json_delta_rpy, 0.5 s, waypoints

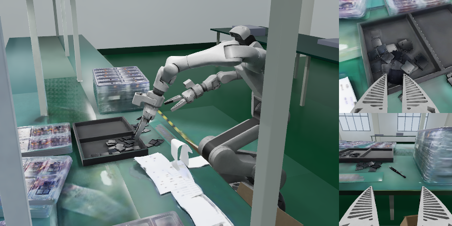R 329 -270 55, 91 -2 -40, -2 -100 2, 119. L 655 149 79, 42 -13 -90, -30 -95 0, 39. Camera 1070 1745 794, -33 -88 -34, -94 35 0

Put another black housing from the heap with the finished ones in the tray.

{"left": {"position": {"x": 23.9, "y": 13.4, "z": -27.8}, "rotation": {"roll": -0.1, "pitch": -0.5, "yaw": -7.9}, "grip": 0.00}}
